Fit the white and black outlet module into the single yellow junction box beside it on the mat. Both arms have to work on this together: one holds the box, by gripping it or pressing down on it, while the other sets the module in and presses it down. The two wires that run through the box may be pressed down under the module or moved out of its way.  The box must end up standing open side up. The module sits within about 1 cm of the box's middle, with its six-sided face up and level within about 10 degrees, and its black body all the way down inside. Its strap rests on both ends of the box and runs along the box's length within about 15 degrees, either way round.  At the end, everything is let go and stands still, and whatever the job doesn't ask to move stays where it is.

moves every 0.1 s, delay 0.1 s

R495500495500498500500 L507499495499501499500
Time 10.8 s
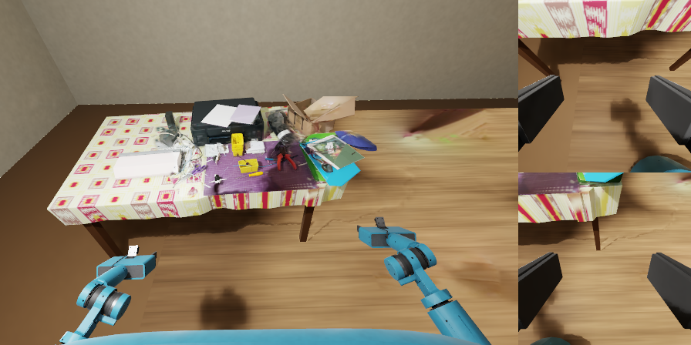C543 R603692383499568573600499502073e613651253 L396707363497570571600500505072e396654232 E500543

R490500489501496499500 L515498492
R481500478501494499500 L528497484498503498500
R472500469501491499500e526497475 L539497476496505496500
R466500463502489498500e533495471 L547497471496506496500
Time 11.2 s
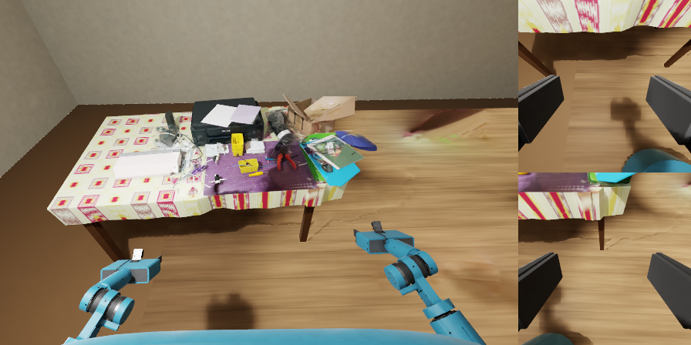C543 R596691377494567574600499508073e614652247 L404706357500572569600497502072e399654229 E500543

R464500458502487496500 L552496469496506496500
R461500456502487497500 L554496468495506495500
R460500456502487498500e521493472 L553495467495506495500
R460501455501487498500e526491477 L553495467496506495500e510498484
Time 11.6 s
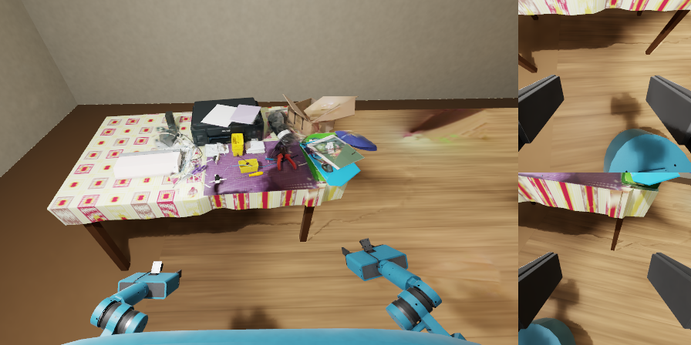C543 R580690359483565574596495526073e622650234 L427705344511577563599490494072e406654221 E500543

R463501455502486497500 L553496467496506495500e506498486
R461500456502486498500 L554496467495507495500
R461501455501487498500e515492484 L553496467495506495500
R460500455502487498500e517492489 L553496467495506495500
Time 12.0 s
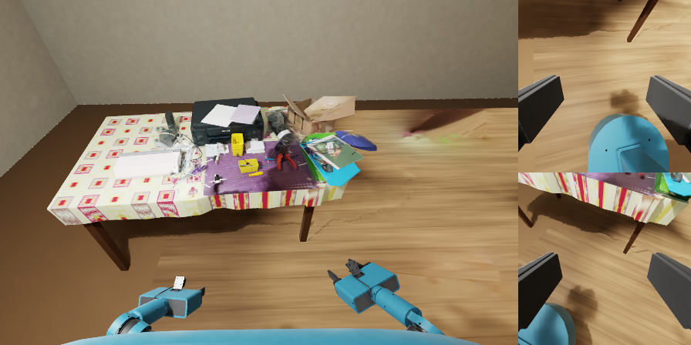C543 R564689340471563572589490545073e629647224 L450704329523580556597482486072e411653215 E500543

R460500455502487497500 L554495467495507495500e504499494
R466500461501489498500 L547495471496506496500e496501499
R469500466501490499500e510495499 L540497474497505497500
R479501476501493499500e514495507 L529497483498503497500
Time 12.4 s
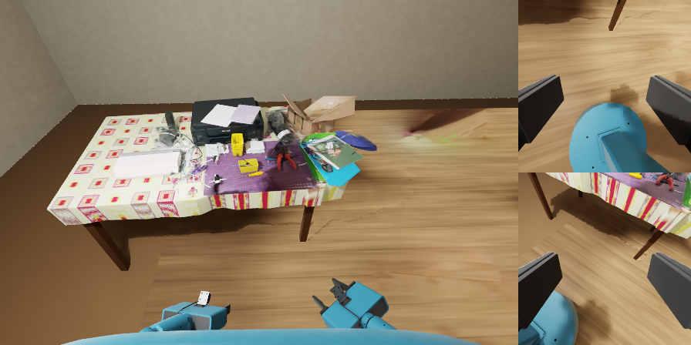C543 R550688325462562569581486558073e632645219 L469702318532581549595475480072e415653212 E500543

R488502484501495498500 L519497489499502498500e492502506
R494501492 L509498495e488503508
R498501497 L503498500
R499502498
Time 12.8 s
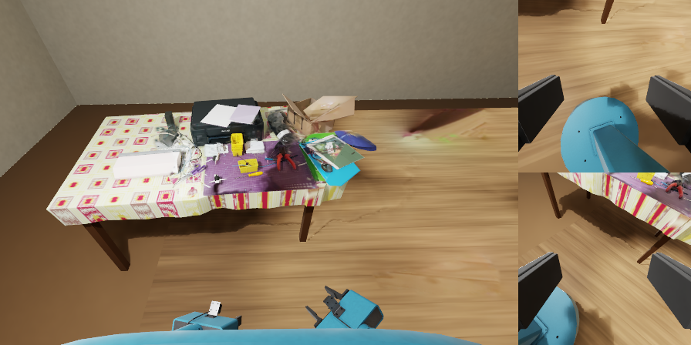C543 R544688318458561567576483563073e635644220 L478703310535582545593472478072e415653211 E500543

R499502498
R499501498
R500501498
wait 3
B505501499
B510503499
B515504499
B518505500
B519505500
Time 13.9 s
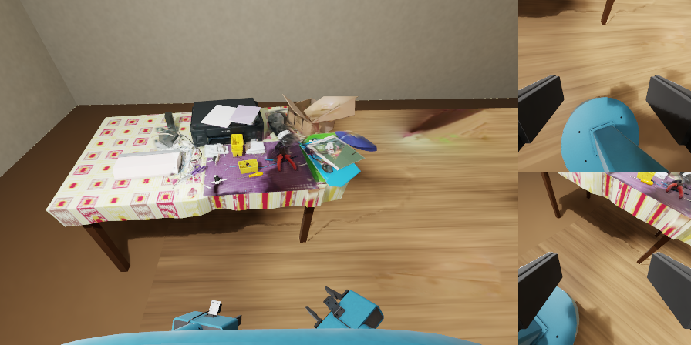C543 R544688318458561567576483563073e635644220 L478702310535582545593472478072e415653211 E500543

B519505500
B519505500
B519505500
B518505500
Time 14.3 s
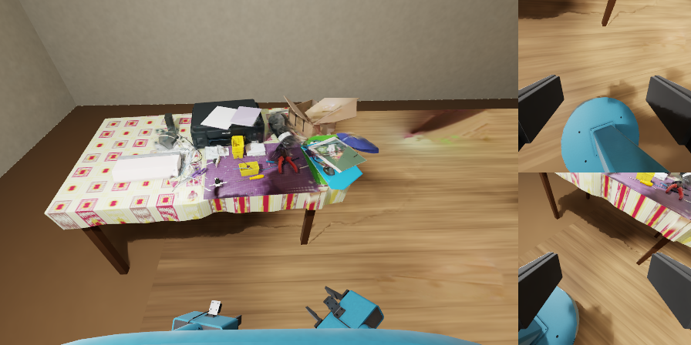C543 R544688318458561567576483563073e635644220 L478702311535582545593472478072e415653211 E500543

B518506500
B518506500
B519506500
B519505500
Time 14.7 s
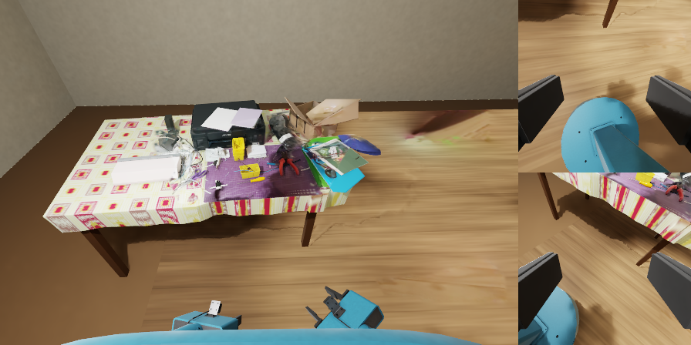C543 R544688318458561567576483563073e635644220 L478702311535582545593472478072e415653211 E500543

B519505500
B519505500
B519505500
B519505500
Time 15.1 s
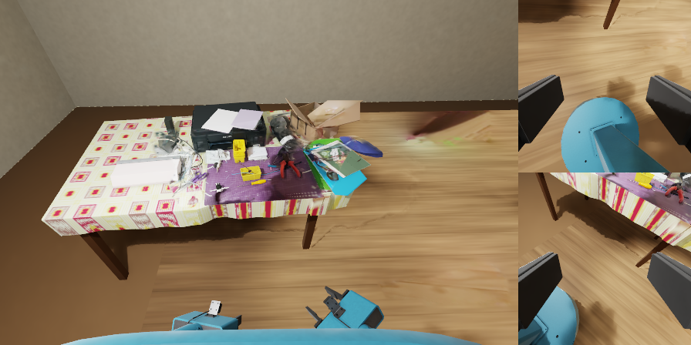C543 R544688318458561567576483563073e635644220 L478702311535582545593472478072e415653211 E500543

B519506500
B519506500
B519506500
B519505500
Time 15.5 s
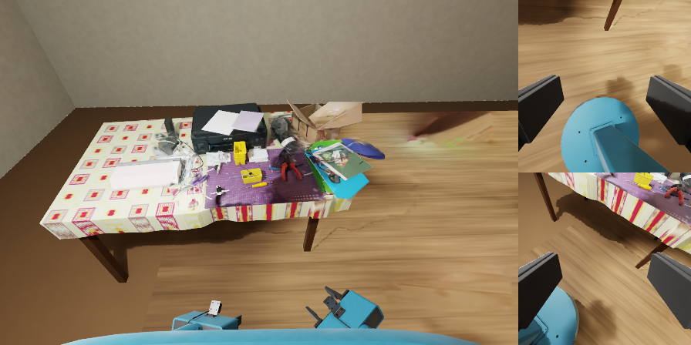C543 R544688318458561567576483563073e635644220 L478702311535582545593472478072e415653211 E500543

B518505500
B518505500
B518505500
B519505500
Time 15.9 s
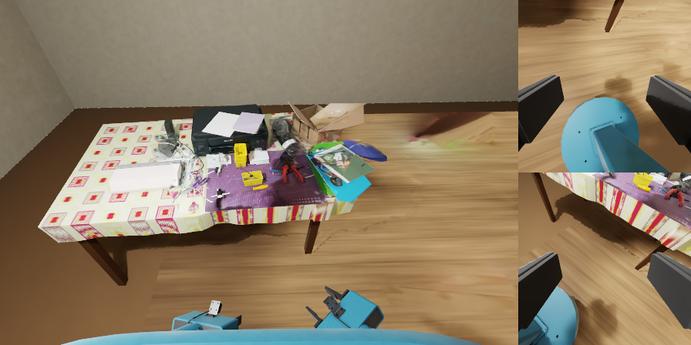C543 R544688318458561567576483563073e635644220 L478702311535582545593472478072e415653211 E500543

B519505500
B519506500
B519506500
B519506500
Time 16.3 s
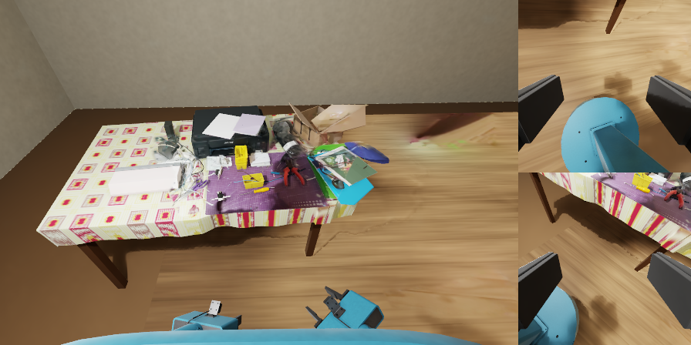C543 R544688318458561567576483563073e635644220 L478702311535582545593472478072e415653211 E500543

B519505500
B519505500
B519505500
B518505500
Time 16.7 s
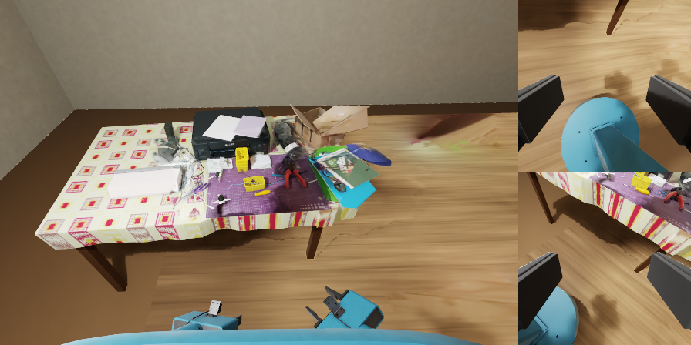C543 R544688318458561567576483563073e635644220 L478702311535582545593472478072e415653211 E500543

B518506500
B518506500
B519506500
B519505500
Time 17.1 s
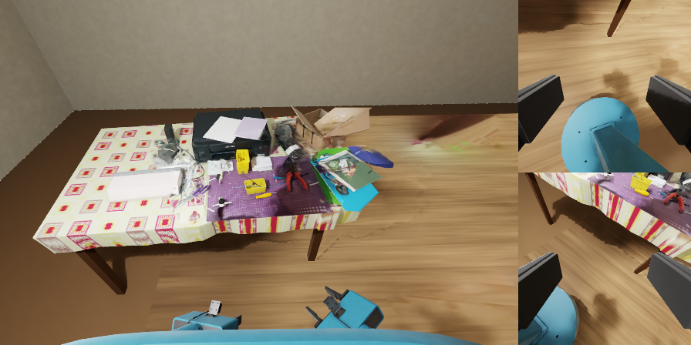C543 R544688318458561567576483563073e635644220 L478702311535582545593472478072e415653211 E500543

B519505500
B519505500
B519505500
B519505500
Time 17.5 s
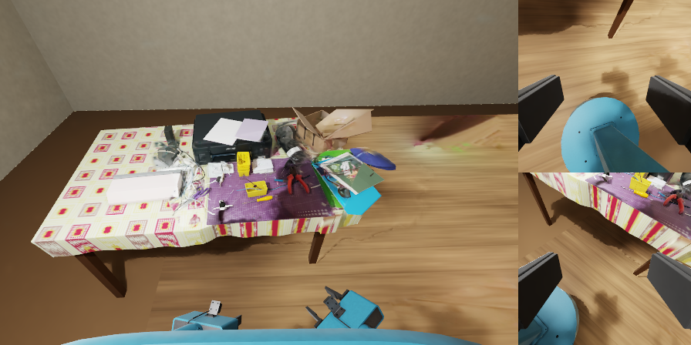C543 R544688318458561567576483563073e635644220 L478702311535582545593472478072e415653211 E500543

B519505500
B519506500
B518506500
B518506500
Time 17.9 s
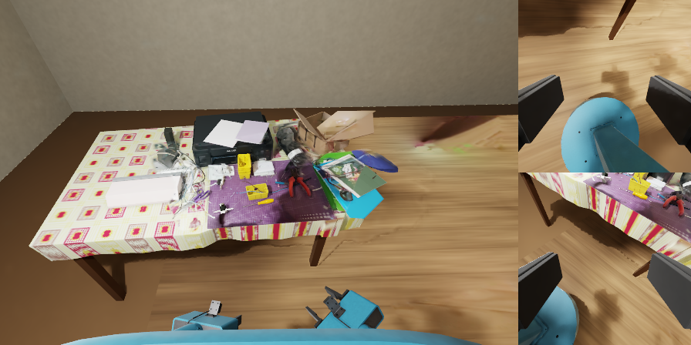C543 R544688318458561567576483563073e635644220 L478702311535582545593472478072e415653211 E500543

B518505500
B519505500
B519505500
B519505500
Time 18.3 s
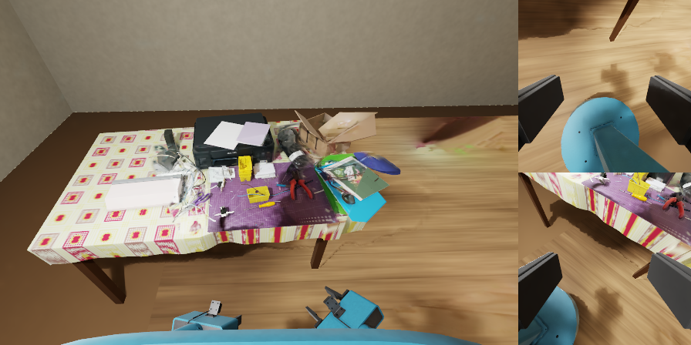C543 R544688318458561567576483563073e635644220 L478702311535582545593472478072e415653211 E500543

B519506500
B519506500
B519506500
B519505500
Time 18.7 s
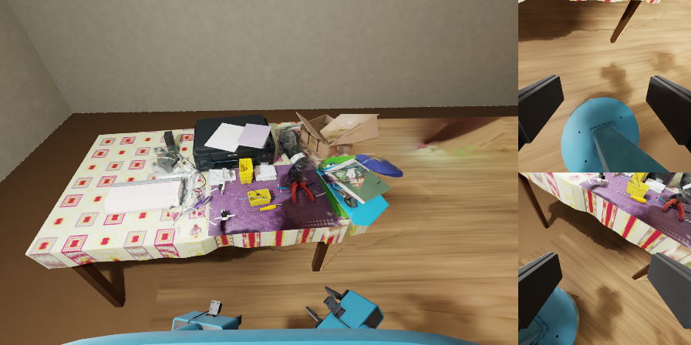C543 R544688318458561567576483563073e635644220 L478702311535582545593472478072e415653211 E500543

B519505500
B518505500
B518505500
B518505500
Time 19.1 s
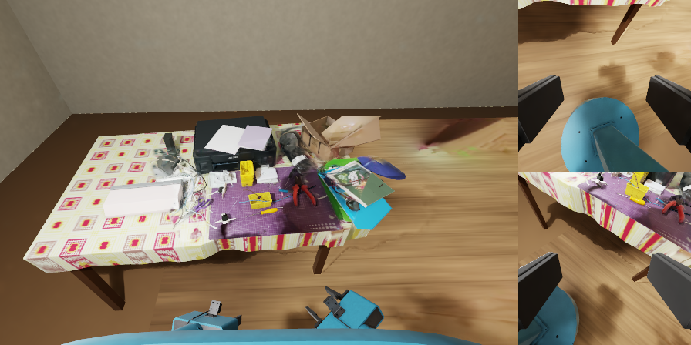C543 R544688318458561567576483563073e635644220 L478702311535582545593472478072e415653211 E500543

B519505500
B519506500
B519506500
B519506500
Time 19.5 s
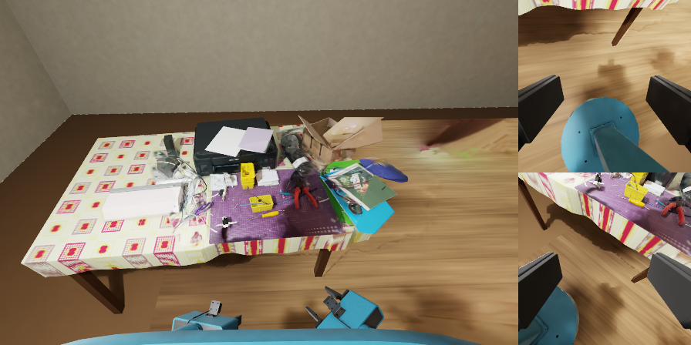C543 R544688318458561567576483563073e635644220 L478702311535582545593472478072e415653211 E500543

B519505500
B519505500
B519505500
B518505500
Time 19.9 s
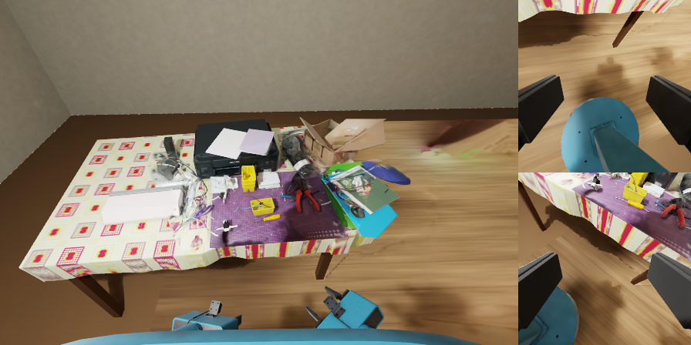C543 R544688318458561567576483563073e635644220 L478702311535582545593472478072e415653211 E500543

B518506500
B518506500
B519506500
B519505500
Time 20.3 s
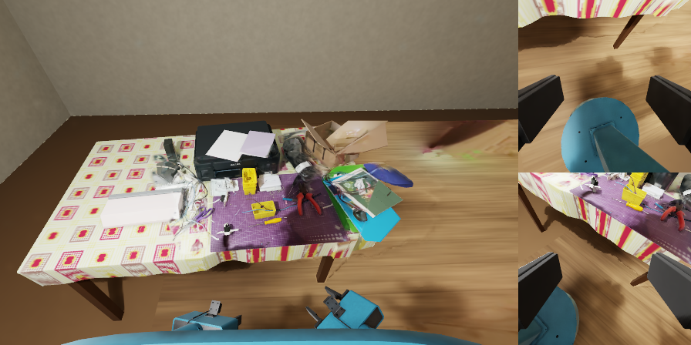C543 R544688318458561567576483563073e635644220 L478702311535582545593472478072e415653211 E500543

B519505500
B519505500
B519505500
B519505500
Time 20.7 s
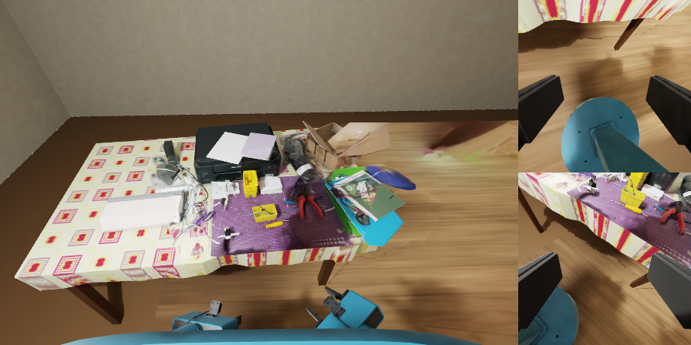C543 R544688318458561567576483563073e635644220 L478702311535582545593472478072e415653211 E500543

B519506500
B519506500
B518506500
B518505500
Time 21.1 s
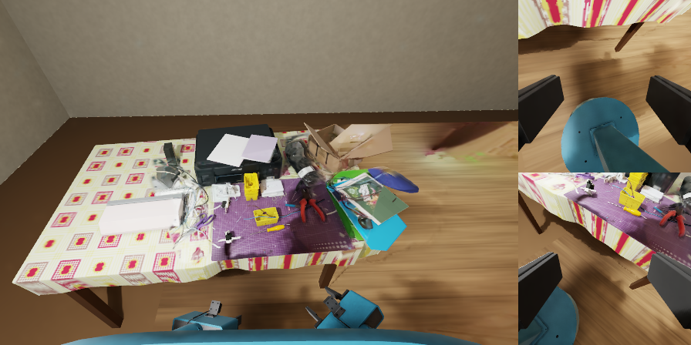C543 R544688318458561567576483563073e635644220 L478702311535582545593472478072e415653211 E500543

B518505500
B519505500
B519505500
B519505500
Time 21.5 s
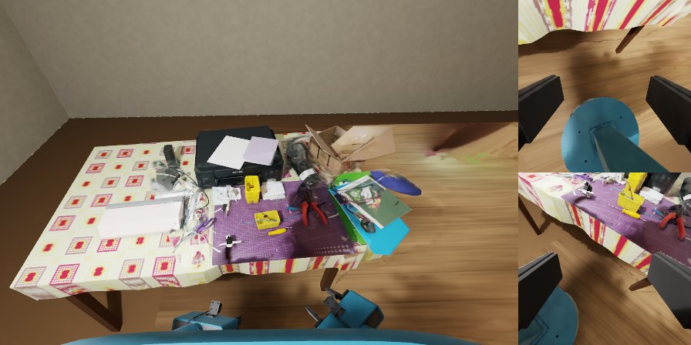C543 R544688318458561567576483563073e635644220 L478702311535582545593472478072e415653211 E500543

B519506500
B519506500
B519506500
B519505500
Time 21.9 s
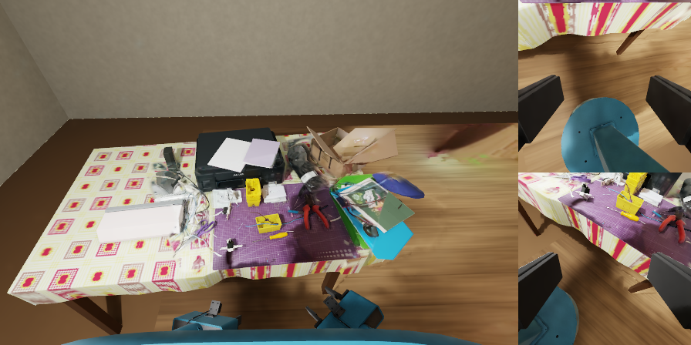C543 R544688318458561567576483563073e635644220 L478702311535582545593472478072e415653211 E500543

B519505500
B519505500
B518505500
B518505500
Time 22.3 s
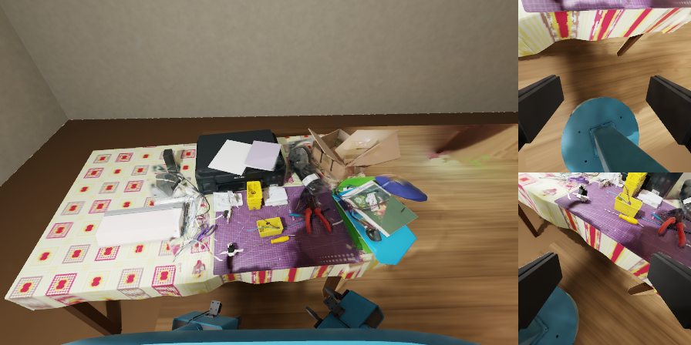C543 R544688318458561567576483563073e635644220 L478702311535582545593472478072e415653211 E500543

B518506500
B519506500
B519506500
B519505500
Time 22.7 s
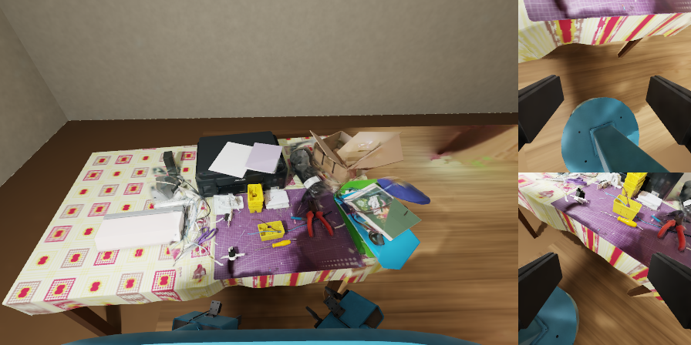C543 R544688318458561567576483563073e635644220 L478702311535582545593472478072e415653211 E500543

B519505500
B519505500
B519505500
B519505500
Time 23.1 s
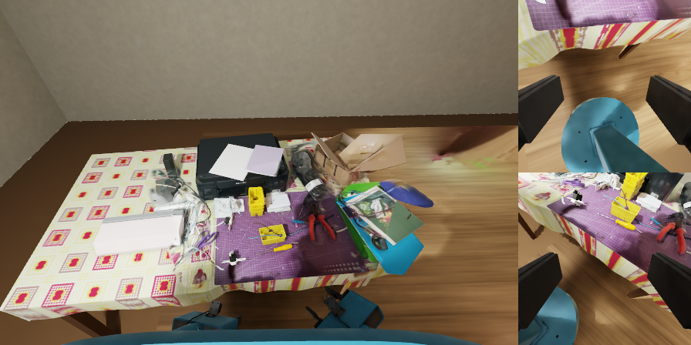C543 R544688318458561567576483563073e635644220 L478702311535582545593472478072e415653211 E500543

B519506500
B519506500
B518506500
B519505500
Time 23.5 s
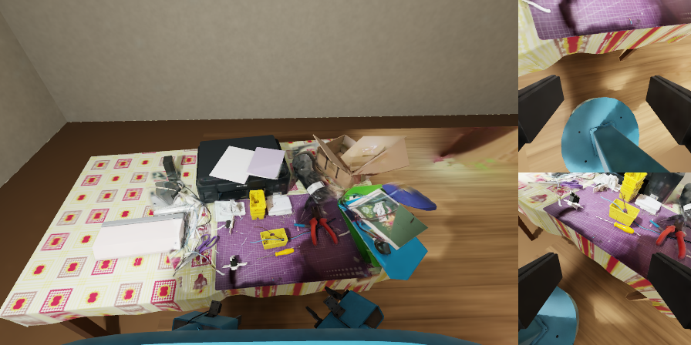C543 R544688318458561567576483563073e635644220 L478702311535582545593472478072e415653211 E500543

B518505500
B519505500
B519505500
B519505500
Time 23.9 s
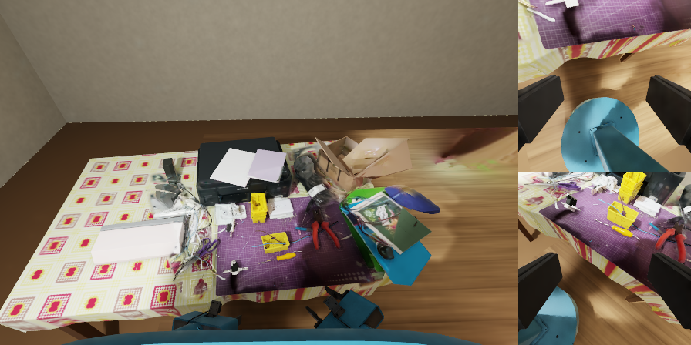C543 R544688318458561567576483563073e635644220 L478702311535582545593472478072e415653211 E500543

B519506500
B519506500
B519506500
B519505500
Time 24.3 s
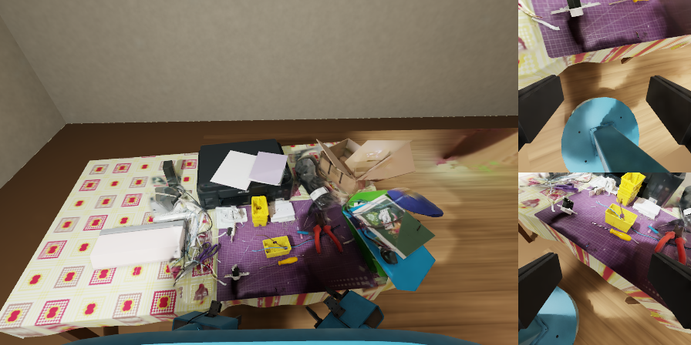C543 R544688318458561567576483563073e635644220 L478702311535582545593472478072e415653211 E500543

B518505500
B518505500
B518505500
B519505500
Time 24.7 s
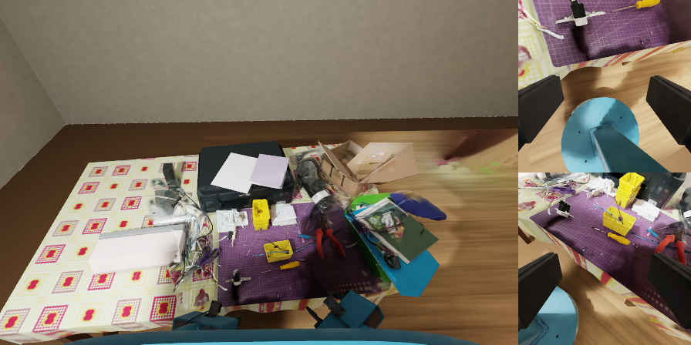C543 R544688318458561567576483563073e635644220 L478702311535582545593472478072e415653211 E500543

B519506500
B519506500
B519506500
B519505500
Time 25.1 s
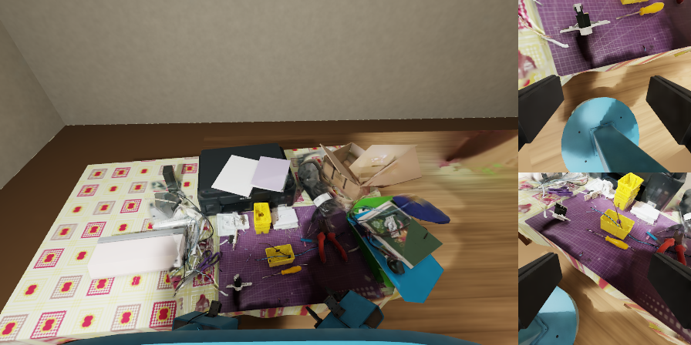C543 R544688318458561567576483563073e635644220 L478702311535582545593472478072e415653211 E500543

B519505500
B519505500
B519505500
B519506500
